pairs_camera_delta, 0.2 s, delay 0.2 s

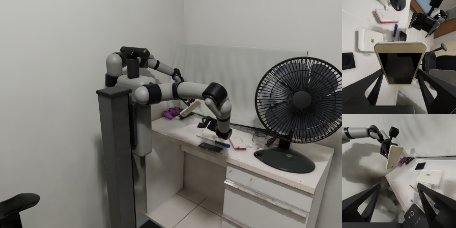R 225 47 1497, -37 -28 89, 81 37 46, 89. L 131 -49 1674, 30 86 -41, -41 -27 -87, 78. Camera 715, 0 -94 -34

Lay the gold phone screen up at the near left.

R: position x=+8 y=+13 z=-5 rotation rx=-6.7 ry=-1.3 rz=-7.8 grip=+1 | L: position x=-11 y=+9 z=+17 rotation rx=+6.5 ry=-0.5 rz=+3.6 grip=-10
